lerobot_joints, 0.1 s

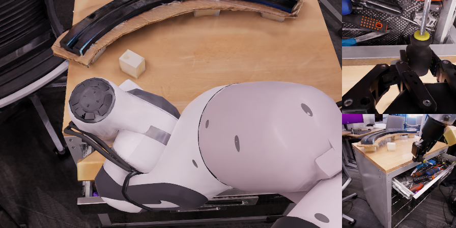R joints 9 11 21 -132 -35 153 65, 514 277 42, 33 -4 -94, 11 99 0, 30. Camera 47 231 871, 53 -8 -84, -15 -99 0
{"j1.pos": 8.8, "j2.pos": 10.6, "j3.pos": 20.9, "j4.pos": -131.7, "j5.pos": -34.7, "j6.pos": 153.2, "j7.pos": 64.6, "grip.pos": 36}

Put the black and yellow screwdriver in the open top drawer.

{"j1.pos": 12.1, "j2.pos": 17.9, "j3.pos": 16.8, "j4.pos": -131.4, "j5.pos": -48.4, "j6.pos": 158.9, "j7.pos": 76.0, "grip.pos": 0}
